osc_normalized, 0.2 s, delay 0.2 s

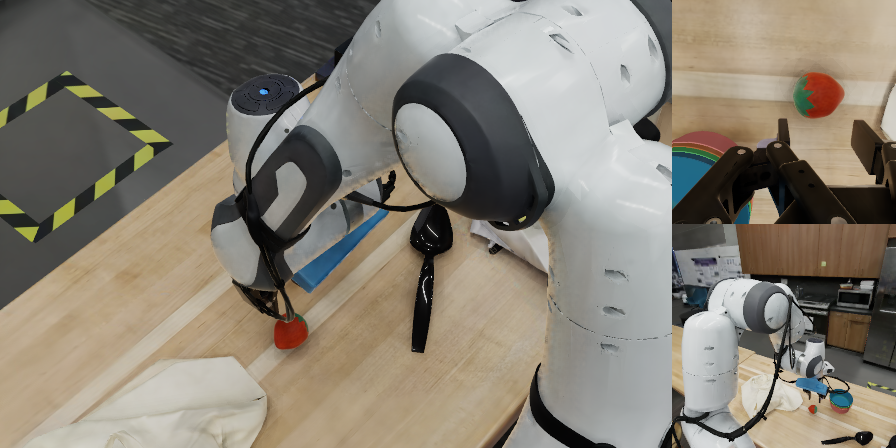R 464 -108 89, -1 -4 -100, -1 100 -4, 50. Camera -100 472 1157, 42 -50 -76, -77 -64 0

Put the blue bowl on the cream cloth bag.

[0.176, -0.117, -0.035, -0.060, 0.005, 0.004, 0.33]
